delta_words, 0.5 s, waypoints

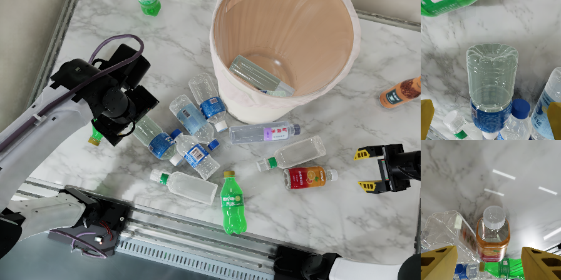R 368 663 34, -44 90 -4, 12 2 -99, 52. L -187 649 156, 0 100 0, 69 0 73, 89. Camera 759, 0 99 16, 100 0 0

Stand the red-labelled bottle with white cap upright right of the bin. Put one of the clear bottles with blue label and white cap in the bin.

R left 4 down 5 near 2 tipnear 2 cw 1 tipleft 2 close 1 L left 1 down 1 tipaway 0 open 1
